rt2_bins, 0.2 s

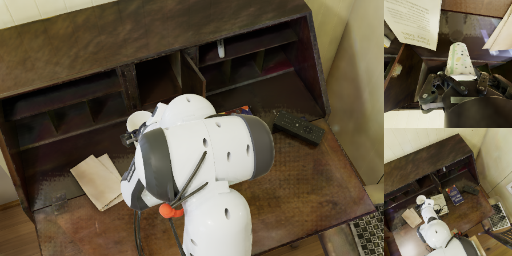R 584 1 117, 71 9 -70, -13 99 0, 84. Camera -158 84 1198, 53 -17 -83, -32 -95 -1

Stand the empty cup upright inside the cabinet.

0 128 128 130 128 128 128 12
